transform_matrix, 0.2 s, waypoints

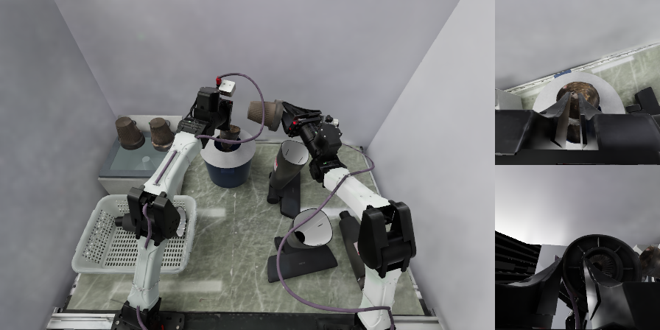R 580 -63 374, 88 42 22, 13 24 -96, 31. L 618 132 284, 88 -26 -40, -28 -96 -1, 13. Camera -60 33 867, 63 2 -78, 6 -100 2
right matrix: 0.454 0.125 0.882 0.580 -0.877 0.239 0.418 -0.063 -0.158 -0.963 0.218 0.374; gripper: 0.031
left matrix: 0.379 -0.282 0.881 0.618 -0.117 -0.959 -0.257 0.132 0.918 -0.006 -0.397 0.284; gripper: 0.013

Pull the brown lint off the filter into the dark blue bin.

right matrix: 0.463 0.124 0.878 0.578 -0.874 0.228 0.429 -0.060 -0.147 -0.966 0.214 0.374; gripper: 0.000
left matrix: 0.388 -0.275 0.880 0.618 -0.108 -0.961 -0.253 0.133 0.915 0.003 -0.403 0.283
